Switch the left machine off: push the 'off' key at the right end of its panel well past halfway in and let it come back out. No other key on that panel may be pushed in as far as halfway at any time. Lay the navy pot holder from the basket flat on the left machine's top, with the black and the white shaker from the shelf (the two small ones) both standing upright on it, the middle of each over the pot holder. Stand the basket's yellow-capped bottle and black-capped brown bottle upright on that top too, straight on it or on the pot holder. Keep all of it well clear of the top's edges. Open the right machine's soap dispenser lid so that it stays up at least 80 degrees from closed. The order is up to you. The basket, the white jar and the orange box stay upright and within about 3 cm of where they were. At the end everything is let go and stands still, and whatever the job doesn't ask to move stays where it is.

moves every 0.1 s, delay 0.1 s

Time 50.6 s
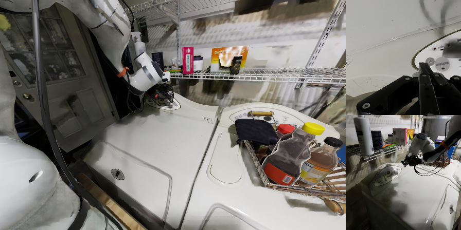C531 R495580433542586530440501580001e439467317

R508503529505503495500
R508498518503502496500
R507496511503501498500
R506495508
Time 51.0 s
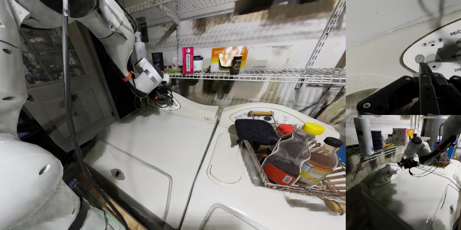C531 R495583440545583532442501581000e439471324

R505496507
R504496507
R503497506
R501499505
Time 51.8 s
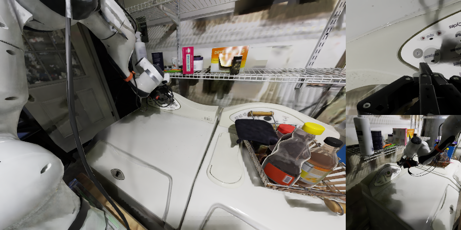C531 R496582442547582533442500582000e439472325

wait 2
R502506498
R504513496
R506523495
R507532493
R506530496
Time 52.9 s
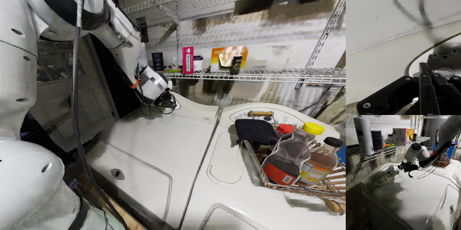C531 R500593440546582533442500581000e441476330

R505505510
R505505509
R505505508
R504504506
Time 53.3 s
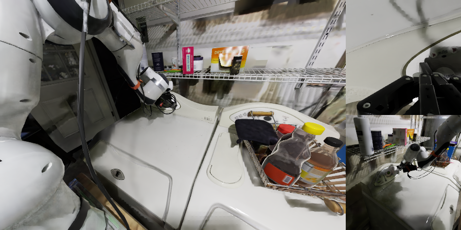C531 R501594443547582534442500581000e441478331

R503503504
R502502502
R502502502
R502502502
R502502502
R502502502
R502502502
R502502502
R502502502
R502502502
R502502502
R502502502
R499498496
R495494489
R489487474499501500500
R484479460498500499500
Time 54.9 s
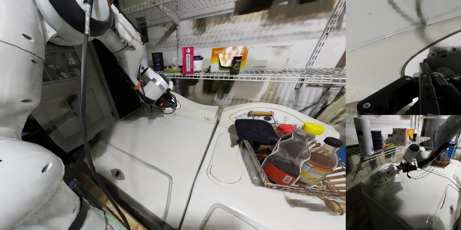C531 R501594443547581534442500581000e441478331

R493478449493500497514
R504479442488500494500
R525484432480500490509
R540488426472499486500
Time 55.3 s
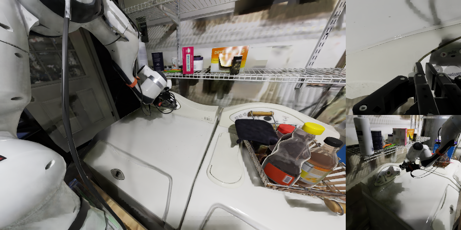C531 R502590434551581530442507581013e439473326

R550490421467498483504
R555491419465497482507
R556491419464496481512
R556491419464496482507
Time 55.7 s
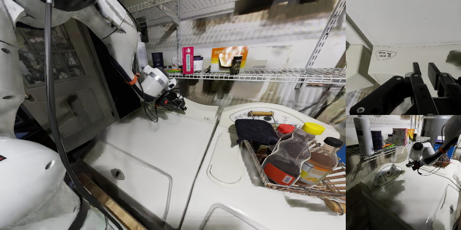C531 R518588414565576507446539574019e439470323

R556491420463497482514
R555491421463497482510
R555492424463498482514
R555494426463498482508
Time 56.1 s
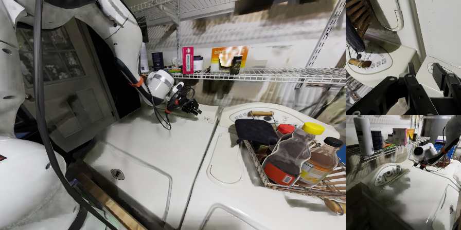C531 R537585392579560486456571554032e441471323

R552495431465498483512
R548496436467498484505
R539496446471499487508
R531496454475499489500
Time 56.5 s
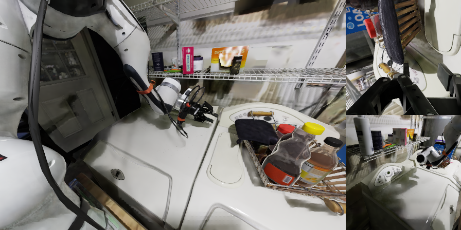C531 R555583373588538472470591528046e443474327

R520497467481500492500
R513497476485500494500
R505497484489501497500
R501497489492501499500
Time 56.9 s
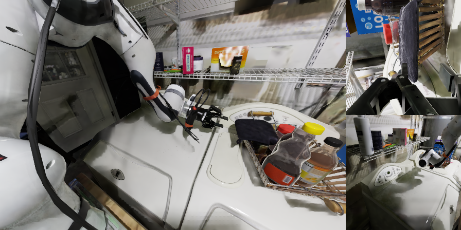C531 R562583364592525469478597513049e445478330

R499496492494501500500
R498496494495501500500
R498496494495502500500
R498496494495502500500
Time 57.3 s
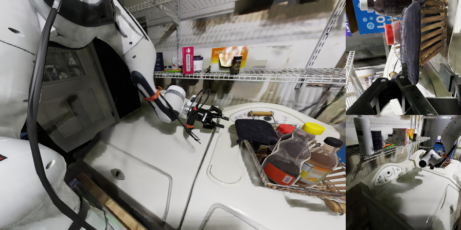C531 R563583363592524468479597511049e445478330

R497498494496502500500
R497500495
R496501496
R496502497
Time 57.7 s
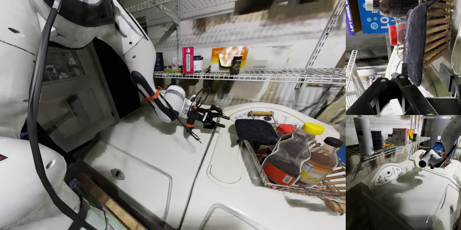C531 R563582363592522467479598507049e445478330

R496503498
R497502498
R498502498
R499501498
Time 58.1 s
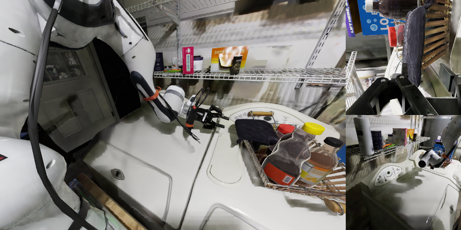C531 R562582362591522466479598507049e444478330

hold
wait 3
R505501498500500498500
R509503496499500496500
R520507492498499492500
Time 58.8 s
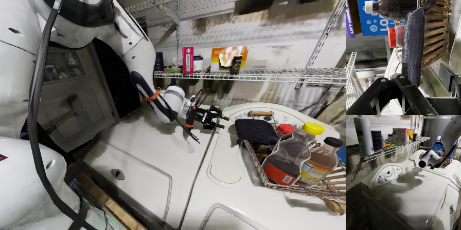C531 R562582362591522465479598507049e445479331

R530512489497499489500
R537512491498498488500
R541510494498497489500
R537506499499497492500
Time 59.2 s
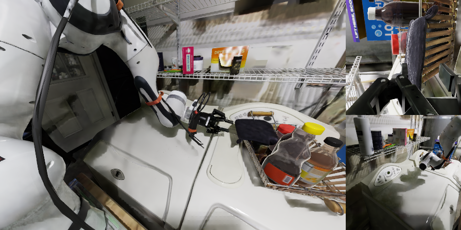C531 R567584356592515463486599503049e447482333

R532502502500497494500
R524499506501497496500
R518499508502496497500
R513499508502496497500
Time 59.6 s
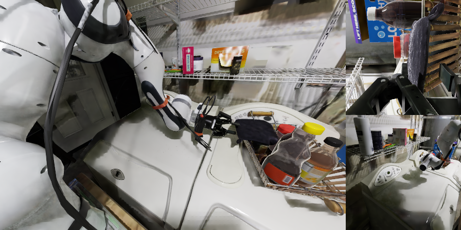C531 R573585354592510462489599502049e449487336

R511500508502496498500
R511501507502496498500
R511501507501496498500
R509502506501497499500
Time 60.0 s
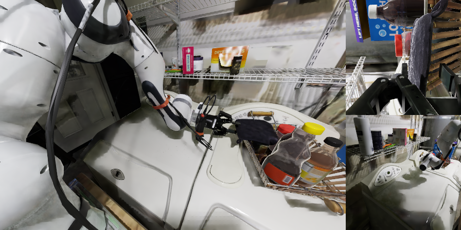C531 R574585355593509463491600502049e450487336

R507503504
R504503503
R502502502
hold
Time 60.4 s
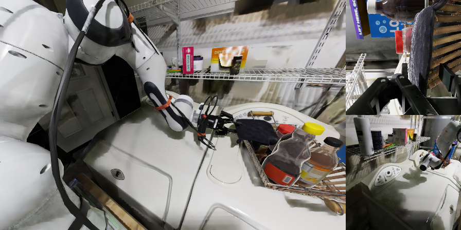C531 R576585356593509465492600502049e450488337

hold
hold
hold
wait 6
R499499499500500500460
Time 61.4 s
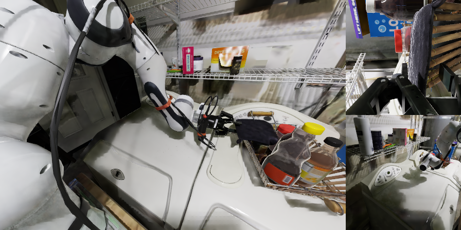C531 R576586357593509466491600503049e450488337

R499499499500500500460
R499499499500500500460
R499499499500500500463
R499499499500500500472
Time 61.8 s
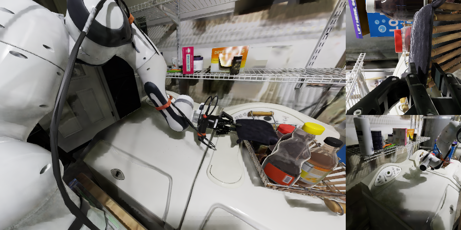C531 R576586357593509466491600503023e450488337

R499499499500500500481
R499499499500500500491
R498500499500500500494
R498501499500500500495
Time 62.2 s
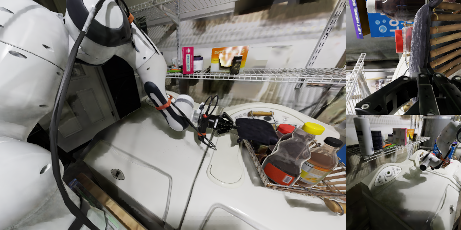C531 R577585357593509466492600503004e450488337

R498502499
R498502499
R498502499
R498502499
R498502499
R498502499
R497493500
R496483500
R488473503
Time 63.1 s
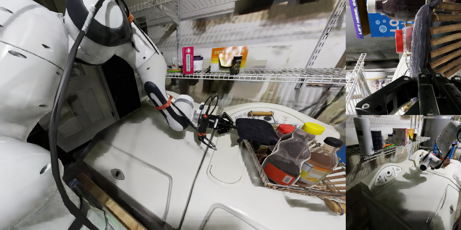C531 R577585356594509466492600503003e450488337

R480463507
R460463516
R441466522
R423475526
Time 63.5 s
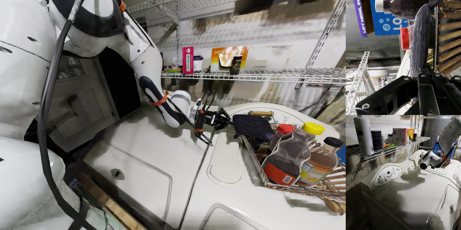C531 R571579359594510467491600505003e446483334

R412483527498503501497
R409490528499504503497
R411494527499505504497
R413498527500505505497
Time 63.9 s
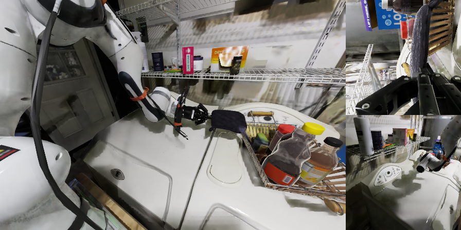C531 R546577370594512468490599505003e437477331

R416500527500505505497
R416502527500505505497
R417503528500506506497
R417503530500506506497
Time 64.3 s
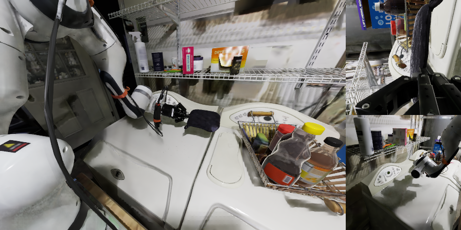C531 R519580379593517467484598508003e428475331

R418503533500506506497
R418504536500506506497
R418507537500506506497
R418511538499506505497
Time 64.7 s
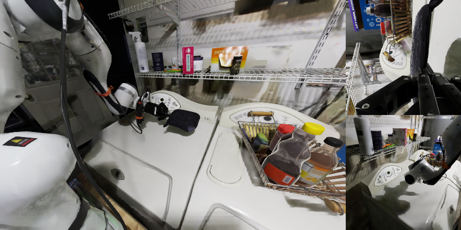C531 R493582388591525466478597511003e421476332

R419514538499506505497
R430517535498506505497
R441519531498506505497
R456524526498505505497
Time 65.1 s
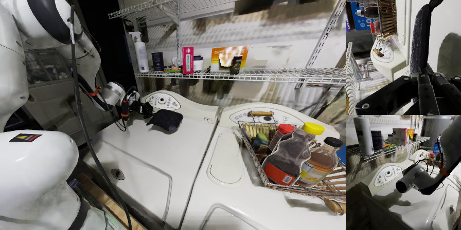C531 R469586398589531465472595514003e414480336

R466527522499505505497
R474529518500505507497
R478530516501505508497
R485526513503504512497
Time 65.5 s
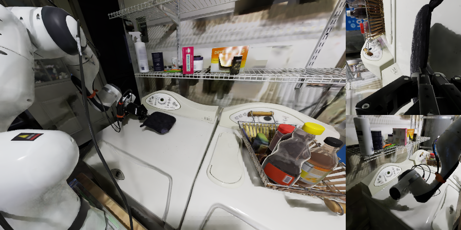C531 R459593402586536465468593515003e411485340

R490522511505503516497
R495518508506503519497
R497514505507503521497
R495517503507502522497
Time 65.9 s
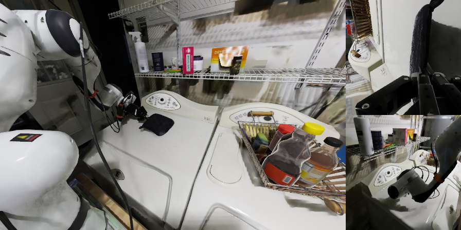C531 R457597405583544465460590520004e412486341

R494519501506501521497
R493519500503501516531
R492520499501501513530
R492520499500501510530
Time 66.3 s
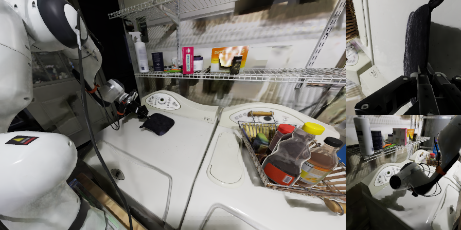C531 R458598406576556468450583525009e416481337

R495512499499501507521
R495507501499501505513
R496505502499501505500
R497503502499501504500
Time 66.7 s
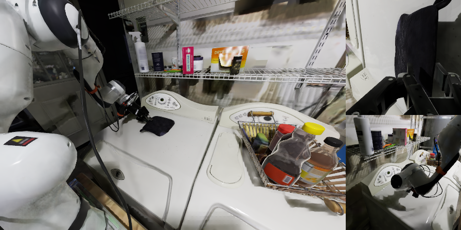C531 R456602405573560468446580526035e417481337

R499501502
R500500503
R500499503
R500499503
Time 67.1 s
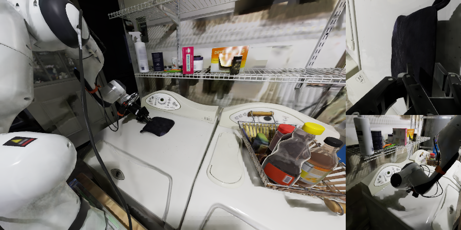C531 R456602405571562467444579525035e417481337

hold
hold
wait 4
R493500503
R486500506
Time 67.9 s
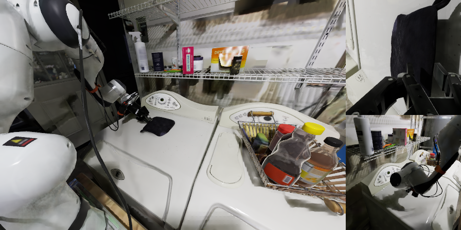C531 R456602406571562467443578526035e417481338

R477498510
R471496512
R474486511
R479477509
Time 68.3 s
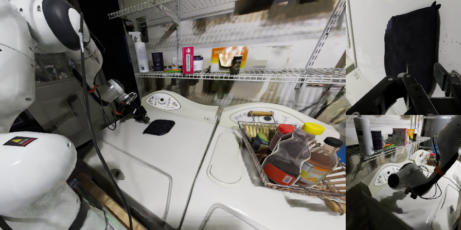C531 R450602409570564468442577526035e416482338

R488456505
R496437502500500498500
R506423504506499501500
R513415505511498503500
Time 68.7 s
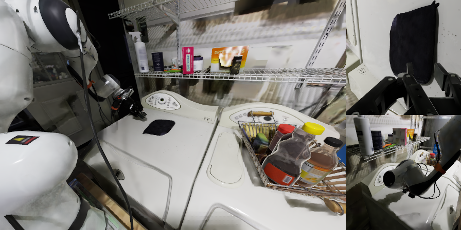C531 R446592412571563468443578526035e415480336

R525413509520496507507
R536416510526494509507
R545421512532492512510
R549424512534491512500
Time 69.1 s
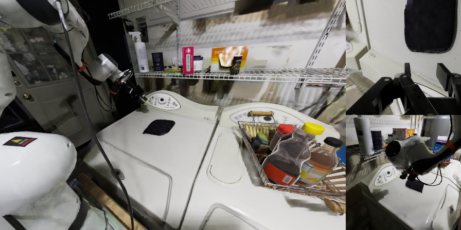C531 R452568420567573483437567539042e419468323

R548425512536490511509
R545427512536490511505
R541429512535490511509
R539431513535490511505
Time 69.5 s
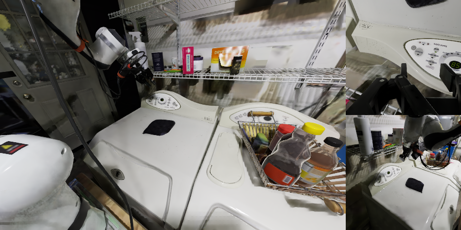C531 R467544429557581517426540554052e425458304

R537436518533489511509
R535441522531489511505
R533453532526489509506
R530463541521488507500
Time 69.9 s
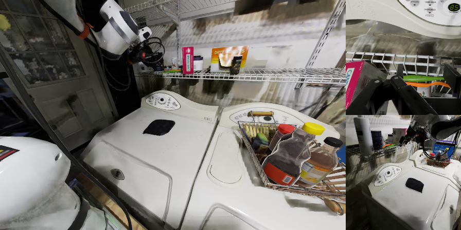C531 R481523437545574550418512556061e428456293

R528476555515487503500
R529484569511487500500
R527492572508488498500
R526496570506490496500
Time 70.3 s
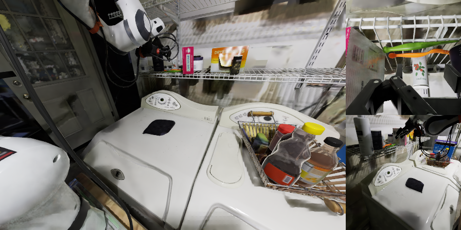C531 R489513450534567566412499547062e431457299

R520498556504492496500
R515498543503494496500
R509497528503496497500
R504496517502498498500
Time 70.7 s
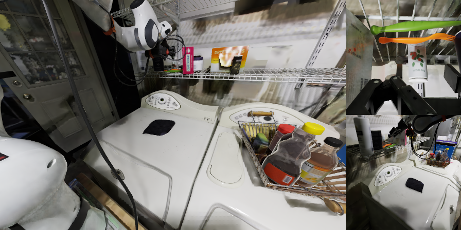C531 R495513464530564570408500540062e434463312

R501496510
R499497506
R499498504
R499500503
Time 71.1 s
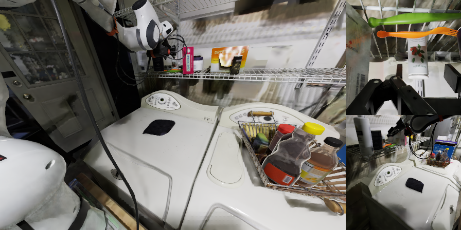C531 R496512467530563571408500539062e435464315

R499500503
R500501502
hold
hold
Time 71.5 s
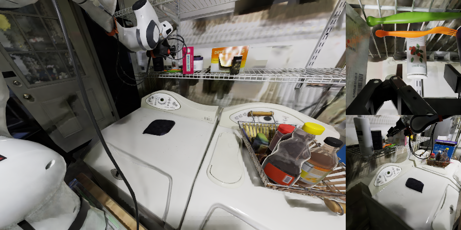C531 R495512467530563571408500539062e435464315

hold
hold
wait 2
R502503507500499500500
R505506514500498500500
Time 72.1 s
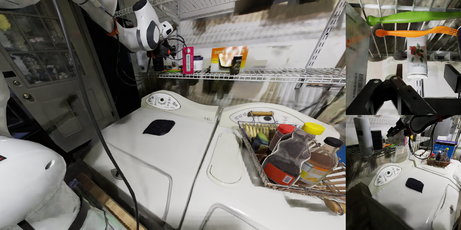C531 R496512468530563572408500539062e435465316

R511512526500496500500
R516517536500496500500
R517518538500496500500
R515516537
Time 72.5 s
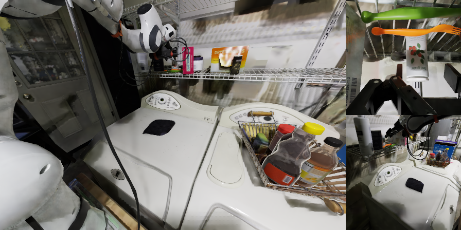C531 R498515473528562573406500535062e437468320

R512513534
R509509531
R506506527
R505505524
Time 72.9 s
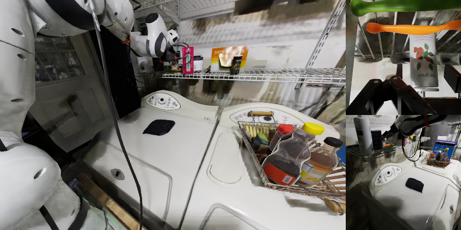C531 R502520482527561574406500534062e441475328

R503503516
R501502510
R499501505
R498500502
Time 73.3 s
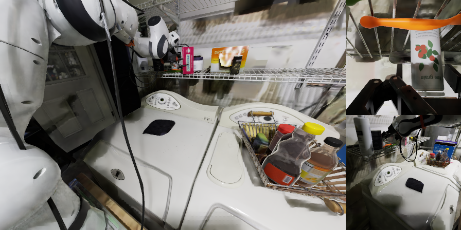C531 R504521487527561574406500534062e443479332

R497500501
R497499500
R498500500
hold
